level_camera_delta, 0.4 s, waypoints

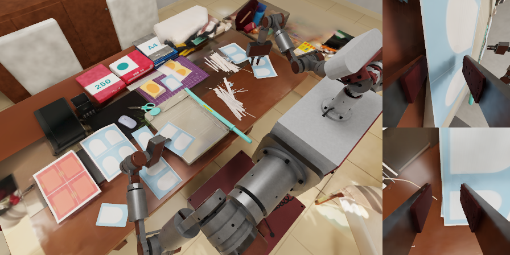R 449 989 1169, 2 100 -1, 99 -2 14, 33. L -122 998 534, 48 57 67, 32 -82 47, 42. Camera 1043, 0 84 54, 100 -1 0

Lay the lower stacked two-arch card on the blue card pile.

R500500500500499500501 L501477506500501501501
